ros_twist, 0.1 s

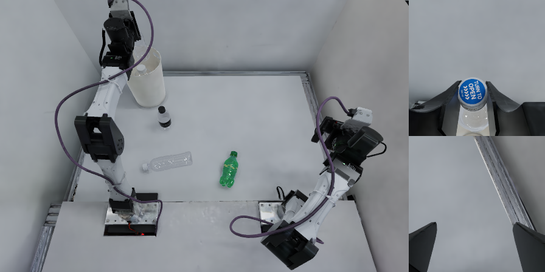R 232 -429 264, 88 -26 -39, -30 -95 -5, 88. L 616 298 419, 99 10 3, 9 -100 2, 29. Camera -160 18 956, 48 0 -88, 0 -100 0

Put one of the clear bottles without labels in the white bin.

right_twist: {linear: {x: 0.000, y: 0.000, z: 0.000}, angular: {x: 0.00, y: 0.00, z: 0.00}}
right_gripper: {position: 0.088}
left_twist: {linear: {x: 0.039, y: -0.001, z: -0.137}, angular: {x: -0.02, y: 0.25, z: -0.01}}
left_gripper: {position: 0.000}
